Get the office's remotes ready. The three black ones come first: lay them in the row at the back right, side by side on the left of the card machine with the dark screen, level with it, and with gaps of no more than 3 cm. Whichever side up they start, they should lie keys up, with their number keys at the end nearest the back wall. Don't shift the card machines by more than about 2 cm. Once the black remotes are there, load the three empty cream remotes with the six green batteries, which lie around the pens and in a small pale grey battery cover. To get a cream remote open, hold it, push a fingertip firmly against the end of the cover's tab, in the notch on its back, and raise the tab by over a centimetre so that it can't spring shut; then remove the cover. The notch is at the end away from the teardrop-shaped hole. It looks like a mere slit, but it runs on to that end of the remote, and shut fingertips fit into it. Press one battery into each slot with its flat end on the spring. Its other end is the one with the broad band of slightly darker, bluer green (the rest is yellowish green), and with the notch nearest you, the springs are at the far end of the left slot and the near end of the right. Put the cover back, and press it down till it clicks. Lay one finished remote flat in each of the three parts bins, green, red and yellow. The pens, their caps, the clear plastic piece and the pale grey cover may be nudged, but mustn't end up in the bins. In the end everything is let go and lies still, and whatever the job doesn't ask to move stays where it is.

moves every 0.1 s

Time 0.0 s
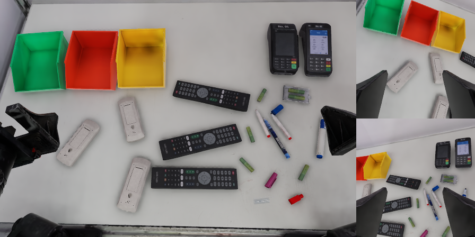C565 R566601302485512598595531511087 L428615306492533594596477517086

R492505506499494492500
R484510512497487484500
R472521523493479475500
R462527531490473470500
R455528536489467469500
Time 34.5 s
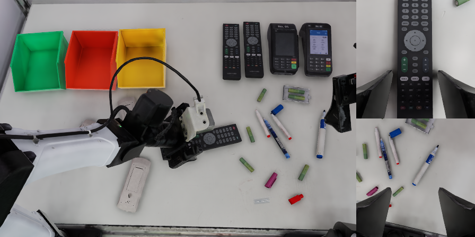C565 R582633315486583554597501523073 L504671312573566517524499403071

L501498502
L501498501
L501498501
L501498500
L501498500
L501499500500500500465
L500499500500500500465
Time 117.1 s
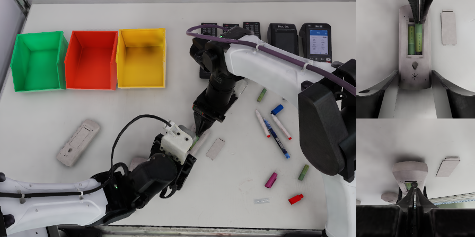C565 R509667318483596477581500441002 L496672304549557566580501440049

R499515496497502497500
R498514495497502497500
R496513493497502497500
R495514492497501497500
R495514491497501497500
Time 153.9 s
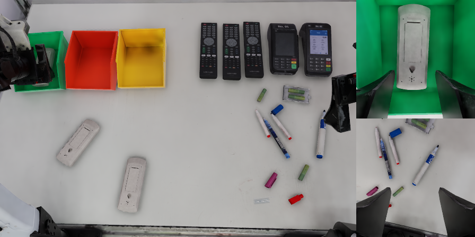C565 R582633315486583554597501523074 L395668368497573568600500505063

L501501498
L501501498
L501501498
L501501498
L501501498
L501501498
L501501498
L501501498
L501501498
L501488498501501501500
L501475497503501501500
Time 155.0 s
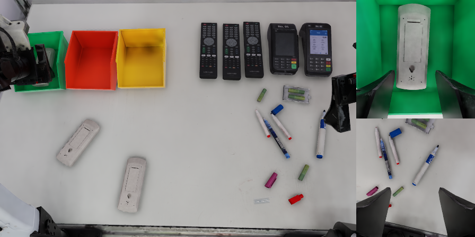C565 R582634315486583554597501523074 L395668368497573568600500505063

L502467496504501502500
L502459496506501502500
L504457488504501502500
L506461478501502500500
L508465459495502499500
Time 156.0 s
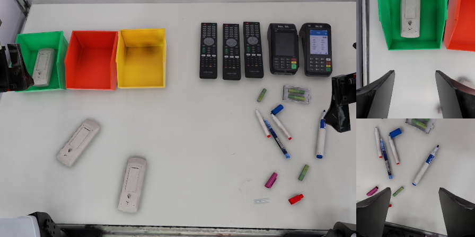C565 R582634315486583554597501523074 L399641343498577564600502502063

L534496426483523500500
L542505427482528500500
L547511431483531501511
L550512437484533501511
L550513452491533503511
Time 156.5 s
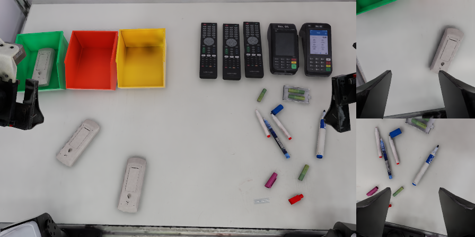C565 R582634315486583554597501523074 L412640320511586549596504472074

L547514464498531504500
L537528472503523503500
L526539478506516502500
L514540487507509501500
L508533497509506500500
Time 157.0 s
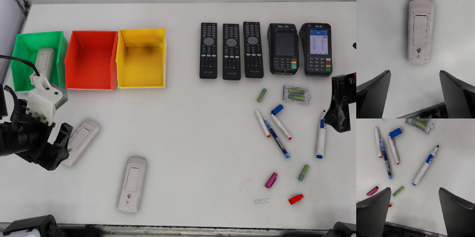C565 R582634315486583554597501523074 L423653306518587545587507451077

L505519507510504500500
L504512510510504500500
L504508509507504500500
L504507506506503499500
L504504505504503499500
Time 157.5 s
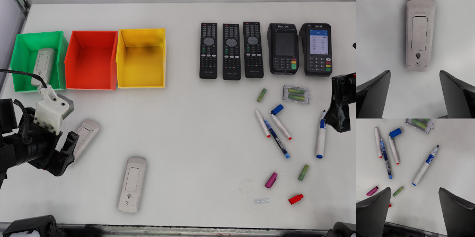C565 R582634315486583554597501523074 L424659307518585550587511451077

L503502503503503499500
L503499504503503499500
L503499504502503499500
L503499503502503499500
L503500503502503499500
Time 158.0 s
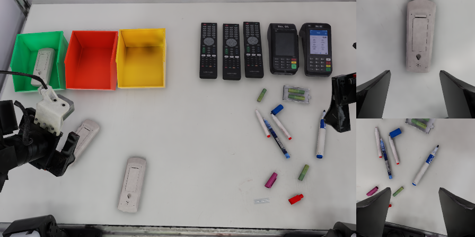C565 R582634315486583554597501523074 L424659307518584551586511451077

L503500502502503499500
L503500501
hold
hold
hold
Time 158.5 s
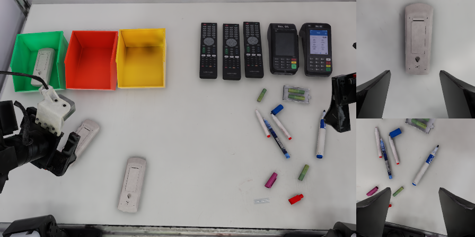C565 R582634315486583554597501523074 L424659308520583552585512449077

hold
hold
L499508503496500500493
L498515506493500500493
L498524505489501499495
L499529504486501499500
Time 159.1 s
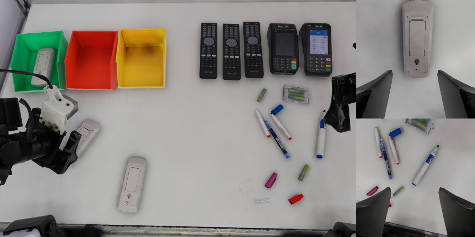C565 R582634315486583554597501523074 L424664308521587545585506448071

L499524503489500499500
L499517504493500500500
L498510505496500500500
L498508503496500500500
L499505502497500500500
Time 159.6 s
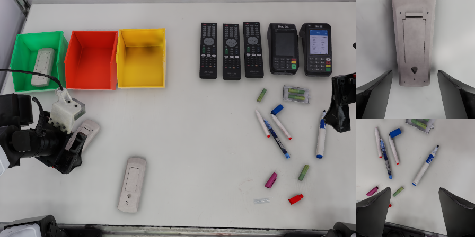C565 R582634315486583554597501523074 L425671307523591535585499447071

L498501502
L498499502
L498499502
L498499502
L499499501
L499499501
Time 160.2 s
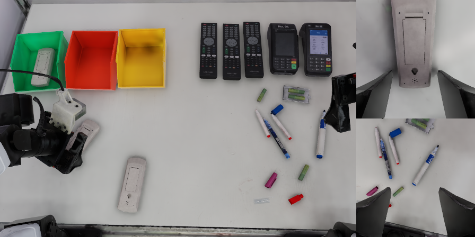C565 R582634315486583554597501523074 L425672308523591534585499447071

L499498502
L499498502
L499497502
L499497502
L499498500
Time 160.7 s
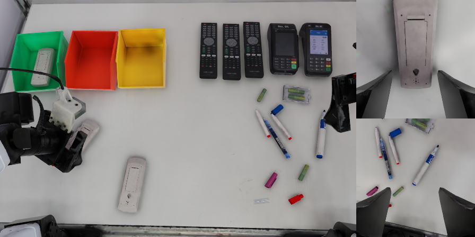C565 R582634315486583554597501523074 L425672308523591535585499447071

hold
hold
hold
hold
hold
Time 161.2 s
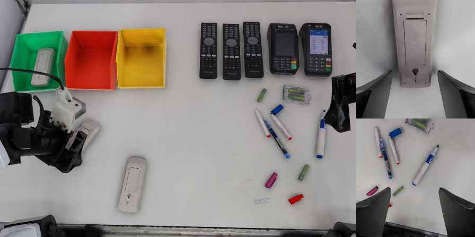C565 R582634315486583554597501523074 L425672308523591534585499447071

hold
hold
hold
L499500501500500501460
L499500501500500501460
L499500501500499501470
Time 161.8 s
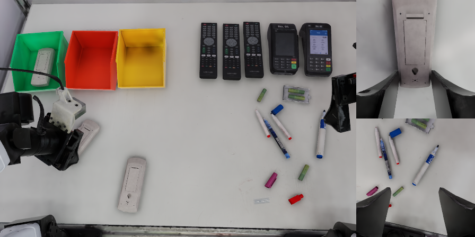C565 R582634315486583554597501523074 L425672308523591534585499447048

L499499501500499500482
L499500501500500500482
L499499501500500501482
L500488499505500501490
L501476497509500501490
L499468497512495501490
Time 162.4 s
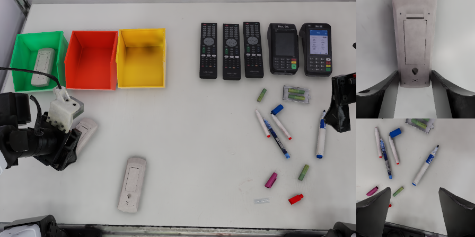C565 R582634315486583554597501523074 L424667308521590539585503447048

L496468497513491501490
L511471499512489500490
L526472502512490499490
L553481503507495496490
L569490503502498494490
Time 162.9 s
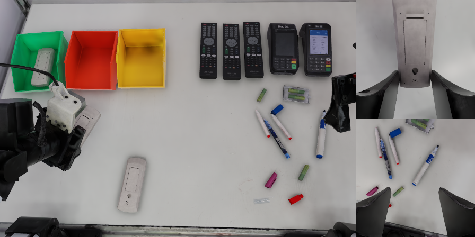C565 R582634315486583554597501523074 L434656308520582554586513450048

L576499502497498493490
L577499505497497493490
L577498508498495493490
L578496510499495492490
L579493511500495491490
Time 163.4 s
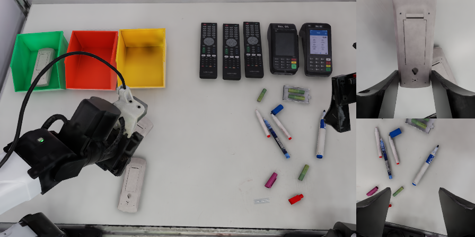C565 R582634315486583554597501523074 L464658303526587542581504441049

L581494510500496491490
L579495509500498492490
L577496508500499493490
L562504508499499495490
L548512508499498497490
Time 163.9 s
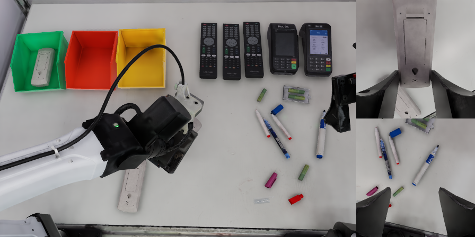C565 R582634315486583554597501523074 L492659303531588537579498438049

L528522507498498501490
L516528505498498503490
L510526505499498503490
L508521504499498502490
L508515505501499501490
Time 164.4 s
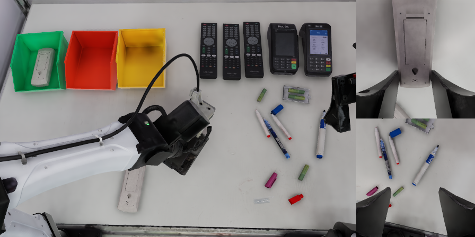C565 R582634315486583554597501523074 L495669303524592531580500439049

L508511505501499500490
L508506505
L508503505503499498490
L508500505503499498490
L507500504503499498490
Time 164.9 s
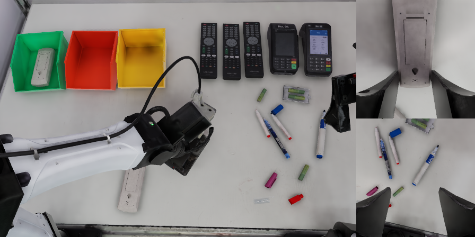C565 R582634315486583554597501523074 L495671304523592531580500440049

L507500504
L507501504
L506501503
L504501503
L502500502
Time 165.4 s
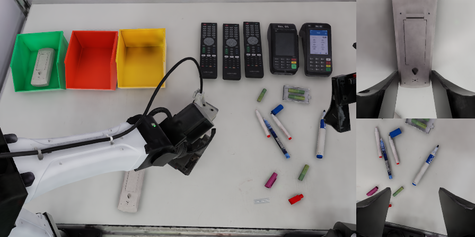C565 R582634315486583554597501523074 L497671304524591533580501440049

hold
hold
hold
hold
L499500499499500501514
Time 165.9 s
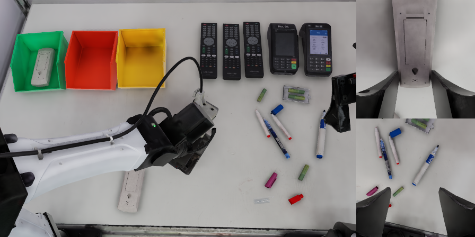C565 R582634315486583554597501523074 L497671305524591533580501440049

L499500499499500501510
L499500499499500501509
L497501498
L496502497
L496502497
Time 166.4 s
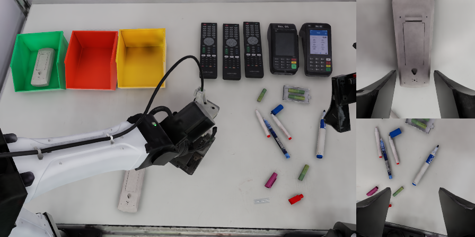C565 R582634315486583554597501523074 L498671305525591534580500440059

L497502497
L497502498
L498502499
hold
L504497504506500495500
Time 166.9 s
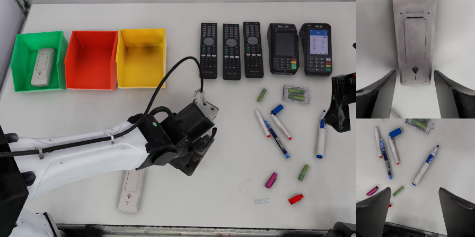C565 R582634315486583554597501523074 L497671305523592533580501440059

L508494509511500491500
L508493508515500488500
L506491506516500487500
L507486506518500486500
L508484508519499485500
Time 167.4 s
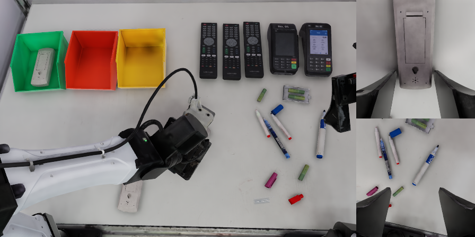C565 R582634315486583554597501523074 L497672304531585543580501440059

L508485508519499485500
L507486508518499485500
L507485508518499485500
L507484509519499484500
R488503499494511506494 L506485507518499485500
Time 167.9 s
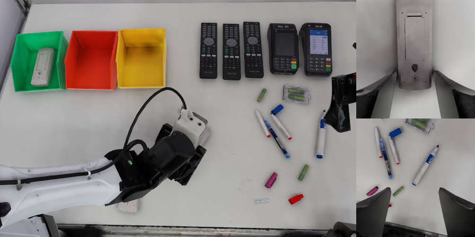C565 R581634315487583554597501523074 L497672304540573555581501441059

R477507497487522512494 L505487505518500486500
R457512500479529515492 L504488504516500488500
R442513502475531516500 L502490503514501490500
R433512505473534513487 L500491503511501492500
R431512505471536510489 L499492502509501494500
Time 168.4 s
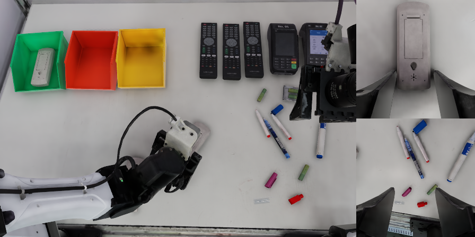C565 R562640317483593534598519495059 L497672304547562563581500441059

R432512504471539504482 L498494501508501496500
R433512503471540499489 L497495501506501497500
R431513505475539495492 L497495501505501497500
R430513507479537492500 L498495501504501498500
R430516511485530493489 L498495501504501498500
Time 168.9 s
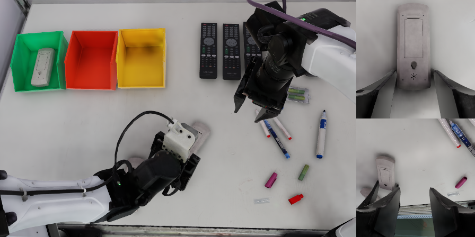C565 R532648323490599508588513455043 L497672304548559565580500441059

R431519514490524494489 L498495501504501499500
R450523507494516496492 L498496501504501499471
R466524500497511497500 L498496501504500499471
R484520494498507498500 L498496501503500499480
R490516494500505499500 L500496501502500499482
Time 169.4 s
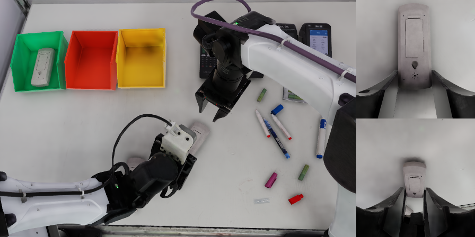C565 R515656327492600503581509442034 L496672304549557566580501440049

R494516493499503499500 L501496501501500499482
R495515492498501498500 L502497501500500499482
R496510493 L502497501
R498507493 L502497501
R500506492498500497500 L502498501
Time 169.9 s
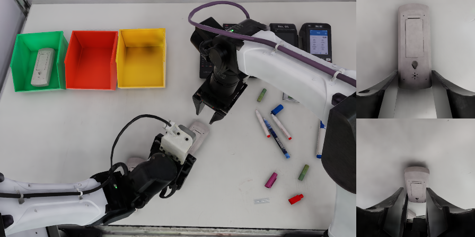C565 R513659327491600504580510441034 L496671304549557566580502440049

R501505492498500497500 L502498501
R501505491498500497500
R501505491498500497500 L502499501
R501504492498500497500 L502499501
R502502495 L502499501
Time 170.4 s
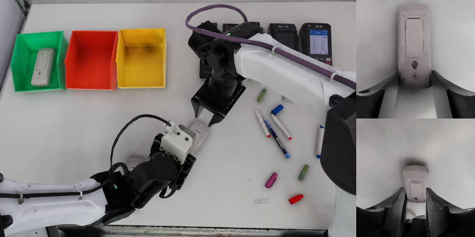C565 R512660325492600503580508441034 L496671304549556567580502440049

R503501497 L502499501
R504501499 L502499501
R503501499 L502499501
R502501499
hold
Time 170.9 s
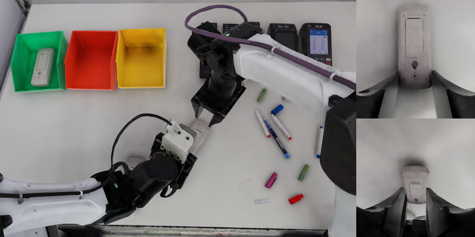C565 R513660325493600503580508440034 L496671304549556567580501440049

hold
hold
hold
hold
R499505500499499500484 L499503498
R498510499498499499484 L497505498499500501490
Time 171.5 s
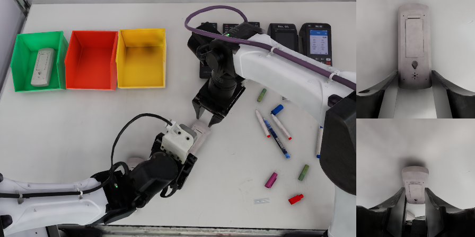C565 R513661325494600502580506440024 L497671304549556566580501440049

R497512499498498499479 L496506498
R496512499498498499489 L495506498
R496508499499498500485 L496506498
R496505501500498500492 L496506497
R496502502 L496506498
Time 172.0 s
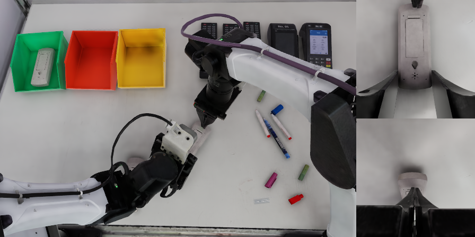C565 R513666324497600498580502441000 L497671304549556566580501439049

R496500502 L496506498
R496499503 L496506498
R496497503 L496506498
R497497503 L496506498
R497497504 L496505499
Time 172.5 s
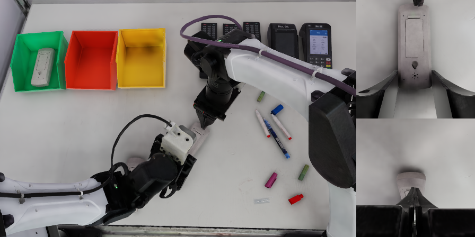C565 R513666323497600498581501441000 L496672303549557566580501440049

R497497503 L499502499
R497498503
R497497503
R498497502 L498501500
R499498502 L498501500
R499498502 L498501500
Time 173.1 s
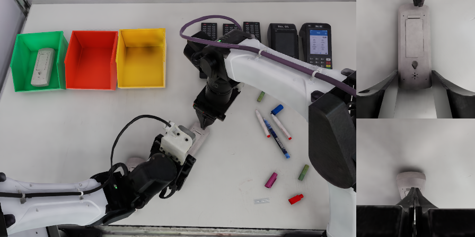C565 R513666323497600498581501441000 L496672303549557566580501440049

R499498502 L499501499
R499498502
R499498502
R499498502 L498501500
R499498502 L498501500
L498501500
